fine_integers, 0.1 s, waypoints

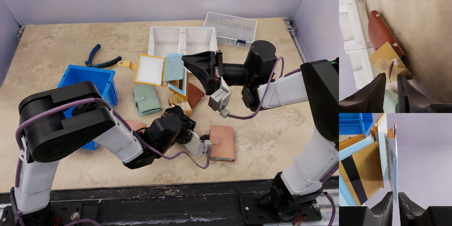R 349 -79 201, 11 99 -1, 1 0 100, 7. L 299 -59 28, 73 -54 -42, -39 18 -90, 15. Camera -119 -15 702, 53 -2 -85, -4 -100 0
34873,-7940,20088,1358,21758,21651,668,29928,-5917,2819,-11442,20313,-13545,1505

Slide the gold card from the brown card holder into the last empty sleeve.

34833,-7931,20092,1439,21793,21591,222,29086,-5050,2143,-11450,20455,-13293,1406
